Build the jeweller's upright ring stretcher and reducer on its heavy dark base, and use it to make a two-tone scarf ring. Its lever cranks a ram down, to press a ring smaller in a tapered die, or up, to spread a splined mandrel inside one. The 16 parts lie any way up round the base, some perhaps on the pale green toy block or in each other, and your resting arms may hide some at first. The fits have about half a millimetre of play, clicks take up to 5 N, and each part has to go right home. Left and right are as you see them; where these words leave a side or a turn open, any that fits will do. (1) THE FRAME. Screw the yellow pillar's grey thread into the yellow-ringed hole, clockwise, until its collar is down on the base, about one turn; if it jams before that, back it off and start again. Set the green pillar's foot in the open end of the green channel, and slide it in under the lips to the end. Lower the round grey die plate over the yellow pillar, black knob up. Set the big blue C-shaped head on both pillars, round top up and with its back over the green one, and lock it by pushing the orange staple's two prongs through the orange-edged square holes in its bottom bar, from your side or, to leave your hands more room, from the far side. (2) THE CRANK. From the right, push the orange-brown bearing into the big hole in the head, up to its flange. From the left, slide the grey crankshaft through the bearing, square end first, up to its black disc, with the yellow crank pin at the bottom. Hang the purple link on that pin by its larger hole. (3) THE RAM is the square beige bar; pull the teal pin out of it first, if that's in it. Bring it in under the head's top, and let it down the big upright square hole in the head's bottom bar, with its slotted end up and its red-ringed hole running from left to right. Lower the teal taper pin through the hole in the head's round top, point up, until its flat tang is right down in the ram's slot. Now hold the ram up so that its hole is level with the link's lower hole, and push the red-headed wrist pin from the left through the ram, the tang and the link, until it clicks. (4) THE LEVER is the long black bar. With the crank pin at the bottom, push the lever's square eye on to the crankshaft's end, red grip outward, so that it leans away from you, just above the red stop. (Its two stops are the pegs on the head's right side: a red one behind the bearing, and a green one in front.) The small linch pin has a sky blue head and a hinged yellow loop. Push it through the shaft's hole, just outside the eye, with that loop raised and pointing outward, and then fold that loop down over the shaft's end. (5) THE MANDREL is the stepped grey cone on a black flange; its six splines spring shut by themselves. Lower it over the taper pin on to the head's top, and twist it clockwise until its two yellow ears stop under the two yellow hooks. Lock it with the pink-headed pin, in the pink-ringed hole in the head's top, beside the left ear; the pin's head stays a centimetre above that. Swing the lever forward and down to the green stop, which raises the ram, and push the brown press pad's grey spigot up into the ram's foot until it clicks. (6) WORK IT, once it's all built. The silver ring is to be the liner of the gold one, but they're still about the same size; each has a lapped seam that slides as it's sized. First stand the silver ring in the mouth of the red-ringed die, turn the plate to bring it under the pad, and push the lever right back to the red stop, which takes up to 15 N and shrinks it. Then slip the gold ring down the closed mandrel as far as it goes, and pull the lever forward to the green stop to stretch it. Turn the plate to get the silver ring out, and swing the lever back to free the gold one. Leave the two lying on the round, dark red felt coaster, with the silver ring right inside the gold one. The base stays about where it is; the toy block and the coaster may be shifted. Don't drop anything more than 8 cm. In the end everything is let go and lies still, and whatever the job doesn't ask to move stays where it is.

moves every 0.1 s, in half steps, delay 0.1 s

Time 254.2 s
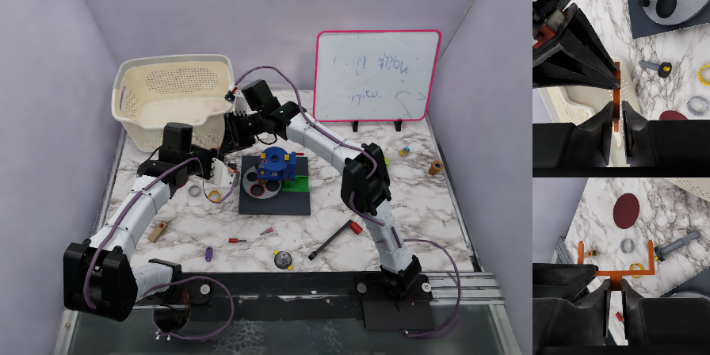C560 R470692382419558507551565556014 L467690378550566556483571432008

L500502497497502502493
L500502497498502501493
L500502497498502501494
hold
hold
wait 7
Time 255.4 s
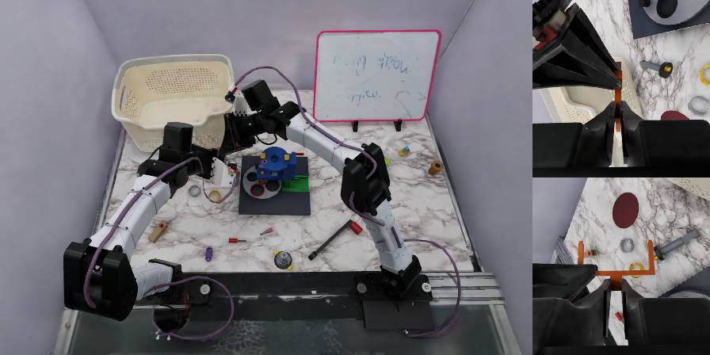C560 R470692382419558507552565555014 L467690378550566555482571432008

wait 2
R499498498500498500514
R497498500500498500513
R497498500500498500512
L502490506
R522488499 L504484512508500497494
R544480500499500498500 L504484512508500497494
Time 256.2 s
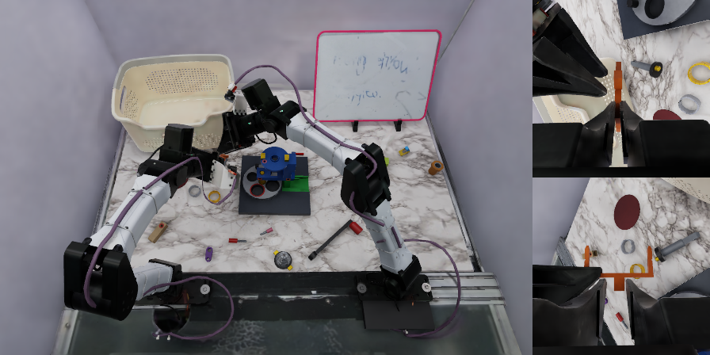C560 R470691382418557508551565556026 L466692376549570552481567428008

R561470493 L504484512508500497494
R576456490 L504484512508500497494
R559456487 L504484512508500497494
R536466482 L503488508506500498494
R516488478499494498500 L503492505
